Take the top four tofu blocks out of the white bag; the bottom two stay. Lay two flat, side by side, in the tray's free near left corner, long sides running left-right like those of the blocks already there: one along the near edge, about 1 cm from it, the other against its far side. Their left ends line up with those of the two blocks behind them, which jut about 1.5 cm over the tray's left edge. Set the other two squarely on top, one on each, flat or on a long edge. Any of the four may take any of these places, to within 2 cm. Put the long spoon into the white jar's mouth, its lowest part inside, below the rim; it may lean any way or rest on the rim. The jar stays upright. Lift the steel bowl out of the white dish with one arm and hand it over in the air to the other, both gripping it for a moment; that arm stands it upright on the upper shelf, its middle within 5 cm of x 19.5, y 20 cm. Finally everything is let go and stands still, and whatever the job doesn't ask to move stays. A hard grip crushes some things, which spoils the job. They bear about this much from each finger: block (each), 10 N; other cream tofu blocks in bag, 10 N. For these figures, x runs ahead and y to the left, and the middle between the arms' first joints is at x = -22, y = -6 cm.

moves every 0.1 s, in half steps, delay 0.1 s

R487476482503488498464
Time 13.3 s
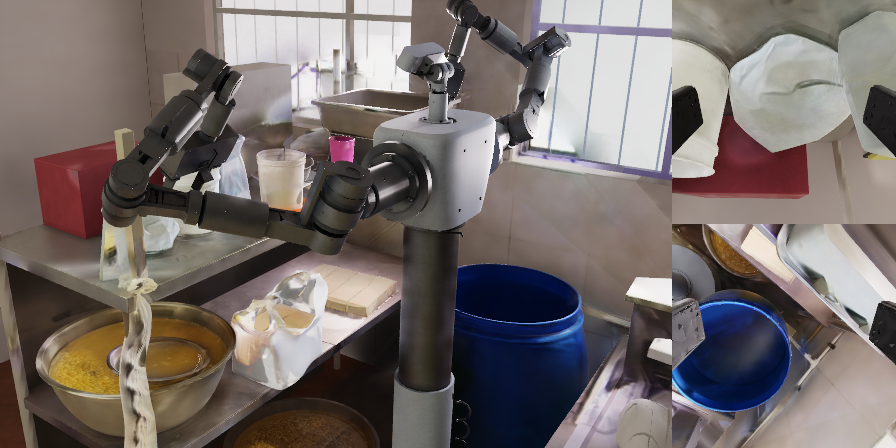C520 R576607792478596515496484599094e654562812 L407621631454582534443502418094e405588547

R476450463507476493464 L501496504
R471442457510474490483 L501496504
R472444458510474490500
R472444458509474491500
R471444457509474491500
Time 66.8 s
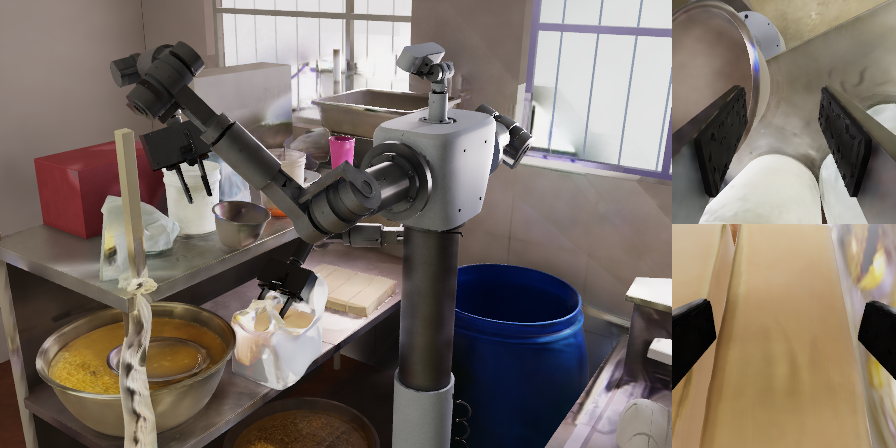C520 R446740707456564438417496555080e559688750 L417627645528595490416520449040e425542582

hold
R500502500
R500504500
R500504500
R500506500
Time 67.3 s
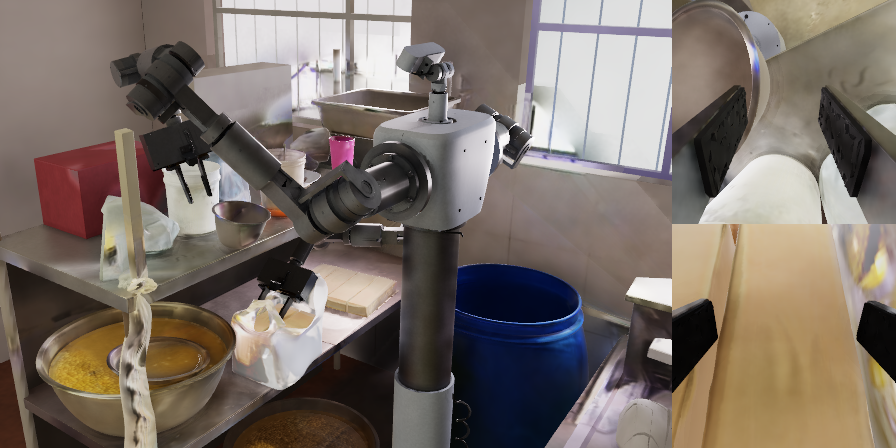C520 R446740707456565438417496555079e559688750 L417627645528595490416520449040e425542582

R500506500
R500504500
R500504500499498498500e497496512
R500506500e497494512
R500506503
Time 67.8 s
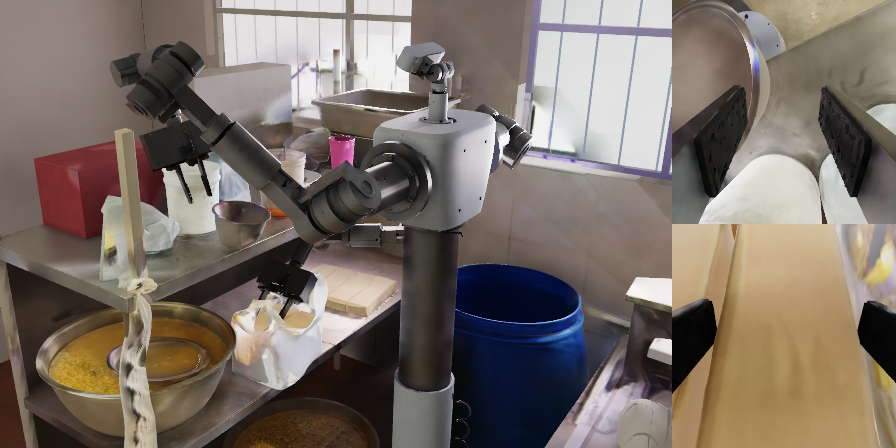C520 R446741707456565437416496555079e558688751 L417627645528595490416520449040e425542582

R500504500
R500504500
R498506501
R500506500
R500504500
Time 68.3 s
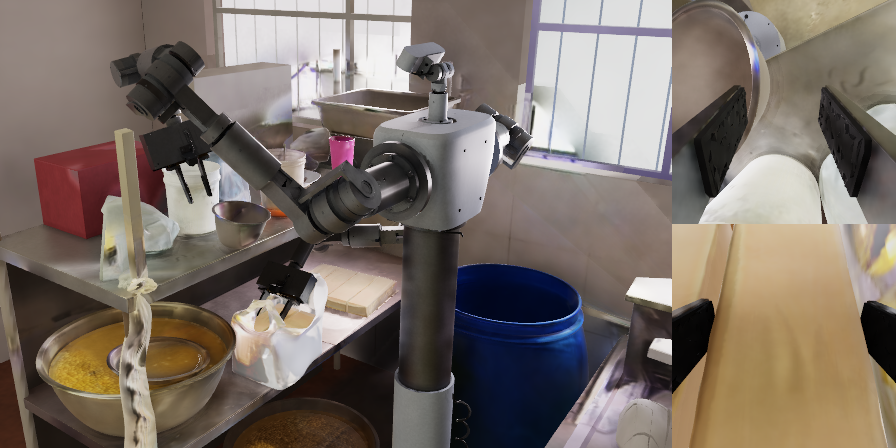C520 R446742707457565437416497555079e558687751 L417627645528595490416520449040e425542582

hold
hold
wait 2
R498500501499500498494
R498500501499500498494
hold
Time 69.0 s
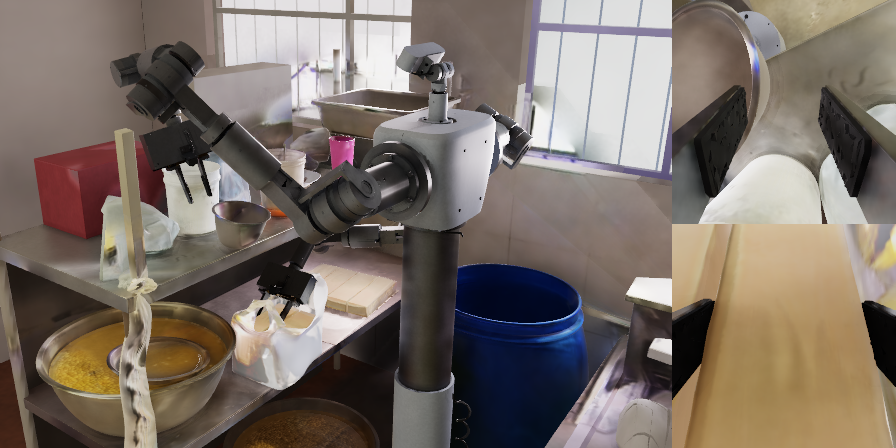C520 R446743707457565437416498554075e558687751 L417627645528595490416520449040e425542582

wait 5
R500498500
R500494500
R500488500
R500486500
R500482500497500502500
R502478499495500504500
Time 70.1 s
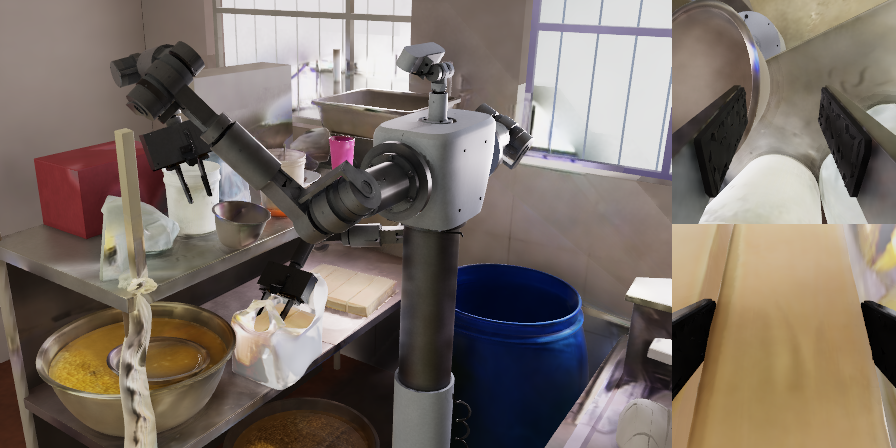C520 R447742707458565437416498554075e558687751 L417627645528595490416520449040e425542582

R500470500492500506500
R499464498490500507500
R499458498487502507500
R499452498484500509500
R500444497480500507500
